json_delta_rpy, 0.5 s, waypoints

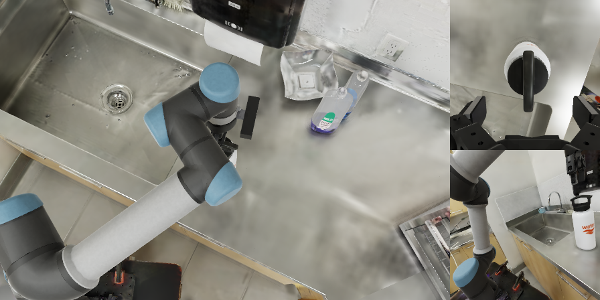R 483 -423 596, 0 0 -100, -99 15 0, 85. Camera 113 -452 1628, 30 2 -95, 6 -100 0

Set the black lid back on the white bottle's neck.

{"arm": {"position": {"x": 1.1, "y": -0.7, "z": 9.8}, "rotation": {"roll": 0.0, "pitch": -0.1, "yaw": -0.4}}}
